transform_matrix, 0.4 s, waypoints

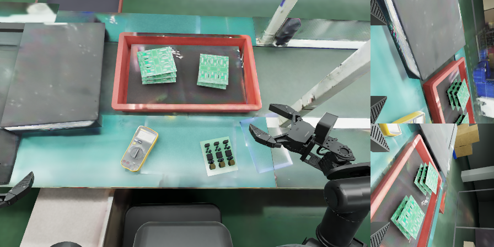R 434 -261 244, 65 66 -38, 68 -73 -11, 108. L 269 465 216, 77 -27 -58, -34 -94 -2, 108. Camera 165 7 869, 35 -5 -94, 0 -100 5
right matrix: 0.351 0.678 0.646 0.434 0.189 -0.727 0.660 -0.261 0.917 -0.110 -0.384 0.244; gripper: 0.108
left matrix: 0.537 -0.341 0.772 0.269 -0.212 -0.940 -0.268 0.465 0.817 -0.020 -0.577 0.216; gripper: 0.108

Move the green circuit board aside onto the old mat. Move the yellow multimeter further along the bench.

right matrix: 0.500 0.711 0.495 0.444 0.215 -0.655 0.724 -0.151 0.839 -0.255 -0.480 0.214
